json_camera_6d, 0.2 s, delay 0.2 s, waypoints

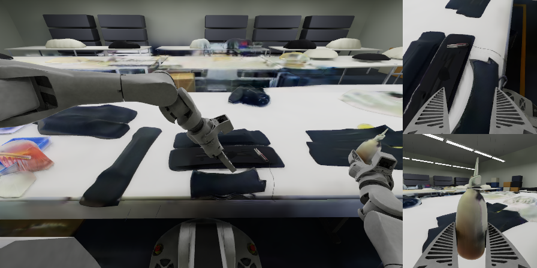R 681 93 680, 59 -33 73, 80 33 -50, 64. L 106 104 668, 51 55 67, 30 61 -73, 104. Base. Camera 576, 0 -84 -54
{"right": {"position": [0.681, 0.093, 0.680], "rotation": [0.072, -0.885, -0.461, 0.802, 0.326, -0.501], "gripper": 0.064}, "left": {"position": [0.106, 0.104, 0.668], "rotation": [0.807, -0.573, -0.140, 0.305, 0.608, -0.733], "gripper": 0.104}, "base": [0.000, 0.000, 0.000]}

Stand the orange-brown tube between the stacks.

{"right": {"position": [0.581, 0.073, 0.692], "rotation": [0.050, -0.894, -0.445, 0.918, 0.217, -0.332], "gripper": 0.053}, "left": {"position": [0.086, 0.071, 0.682], "rotation": [0.679, -0.712, -0.176, 0.403, 0.562, -0.722], "gripper": 0.106}, "base": [-0.001, 0.000, -0.001]}
